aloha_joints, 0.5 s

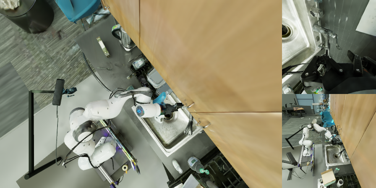R joints 73 41 -78 -127 76 185 48, 650 -163 386, 68 -53 -51, 57 -6 82, 70. Camera 414 11 1367, 10 10 -99, 73 -69 1
[1.271, 0.708, -1.358, -2.221, 1.326, 3.227, 0.832, 0.79]

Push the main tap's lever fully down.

[1.526, 0.765, -1.577, -2.324, 1.294, 3.197, 0.898, 1.00]
